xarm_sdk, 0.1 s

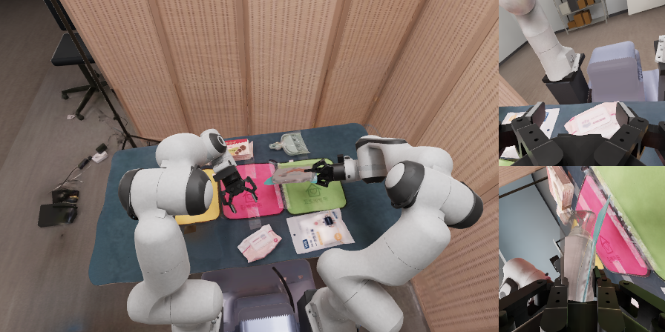R 509 -235 147, 14 94 -31, -51 -20 -84, 22. L 349 47 197, -81 -41 -41, -29 90 -34, 85. Camera -138 47 1182, 57 -2 -82, -5 -100 -1
right.set_servo_cartesian([509.2, -234.7, 146.7, -110.3, 26.6, -18.1])
right.set_gripper_position(218)
left.set_servo_cartesian([349.0, 46.5, 197.0, -140.3, -57.9, 162.6])
left.set_gripper_position(847)

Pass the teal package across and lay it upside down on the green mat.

right.set_servo_cartesian([523.5, -272.2, 131.4, -109.8, 14.4, -16.5])
right.set_gripper_position(0)
left.set_servo_cartesian([359.9, 36.0, 180.4, -144.2, -51.9, 157.3])
left.set_gripper_position(846)
